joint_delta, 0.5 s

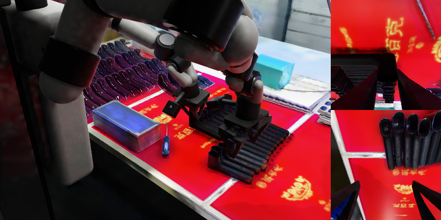R joints -58 93 -76 -126 -4 23 -57, 302 -335 121, -1 -2 -100, 100 -1 -1, 90. L joints -63 13 -84 -90 -46 -9 -66, 406 -93 63, 24 -1 -97, -1 100 -1, 32. Camera -324 -666 631, 62 59 -51, 69 -72 0

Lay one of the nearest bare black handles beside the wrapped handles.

R500500500500500500500499 L422682510418500376576468
